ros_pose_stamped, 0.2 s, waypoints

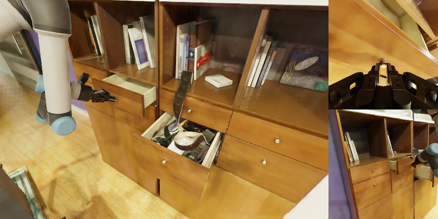R 542 75 280, 83 -27 -49, 14 -75 64, 13. Camera 205 -594 708, 61 55 -57, 68 -73 1
pose: {position: {x: 0.5417, y: 0.0748, z: 0.2799}, orientation: {x: 0.835, y: 0.222, z: 0.423, w: 0.273}}
gripper: {position: 0.0129}

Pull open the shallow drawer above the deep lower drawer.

pose: {position: {x: 0.5252, y: 0.0724, z: 0.2799}, orientation: {x: 0.835, y: 0.222, z: 0.424, w: 0.272}}
gripper: {position: 0.0000}
